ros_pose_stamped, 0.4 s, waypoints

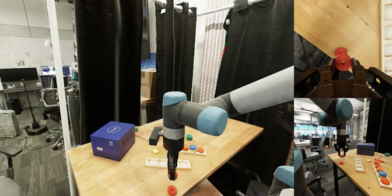R 325 116 88, -1 0 -100, 52 -85 0, 33. Camera 57 491 496, 71 -66 -25, -69 -72 -2
pose: {position: {x: 0.3251, y: 0.1156, z: 0.0877}, orientation: {x: -0.963, y: -0.271, z: 0.002, w: 0.001}}
gripper: {position: 0.0330}

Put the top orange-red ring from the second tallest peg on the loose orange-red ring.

pose: {position: {x: 0.3219, y: 0.1214, z: 0.0875}, orientation: {x: -0.962, y: -0.272, z: 0.000, w: 0.000}}
gripper: {position: 0.0000}
